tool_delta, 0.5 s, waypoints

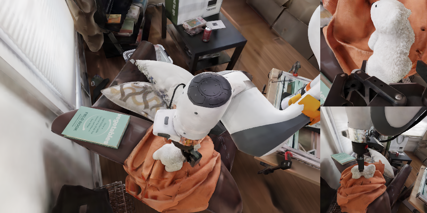R 59 563 162, -7 100 0, 58 4 -82, 89. Camera 1047, 0 86 51, 100 0 0

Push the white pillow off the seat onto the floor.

R537404449497502498500
